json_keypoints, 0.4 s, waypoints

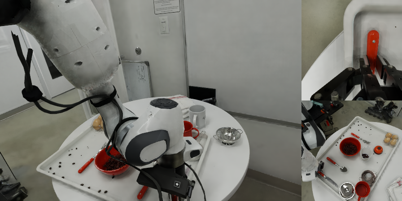R 480 -280 22, -1 0 -100, -13 99 0, 14. Camera 120 -516 576, 72 55 -43, 54 -83 -14
{"arm": {"points": [480.9, -280.2, 142.0, 482.4, -297.1, 22.0, 478.0, -263.2, 22.0]}}

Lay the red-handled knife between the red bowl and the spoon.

{"arm": {"points": [480.0, -279.8, 178.8, 480.4, -289.9, 58.8, 477.8, -269.7, 58.8]}}
